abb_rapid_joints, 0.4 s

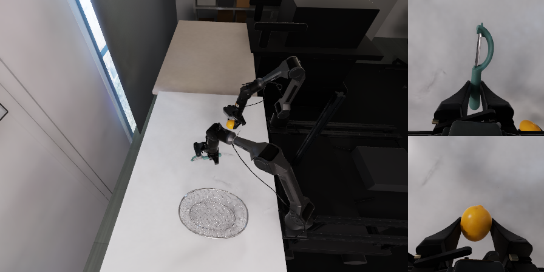R joints 9 88 -41 17 36 -40, 276 -233 61, 21 16 -96, 54 -84 -2, 56. L joints -38 130 -111 -3 70 -59, 388 11 68, 5 -5 -100, 36 -93 6, 21. Camera 371 617 1001, 5 -62 -78, -100 -9 0
T_ROB_R: MoveAbsJ [8.8,88.4,-40.8,16.8,36.1,-39.8], vmax, fine, tool0;
T_ROB_R: g_MoveTo 56.0;
T_ROB_L: MoveAbsJ [-38.3,130.3,-111.2,-3.1,70.3,-59.0], vmax, fine, tool0;
T_ROB_L: g_MoveTo 20.7;

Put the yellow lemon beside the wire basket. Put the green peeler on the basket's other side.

T_ROB_R: MoveAbsJ [9.0,87.5,-41.6,16.1,36.6,-39.5], vmax, fine, tool0;
T_ROB_R: g_MoveTo 14.6;
T_ROB_L: MoveAbsJ [-38.0,129.8,-112.1,-3.0,71.3,-58.8], vmax, fine, tool0;
T_ROB_L: g_MoveTo 0.3;
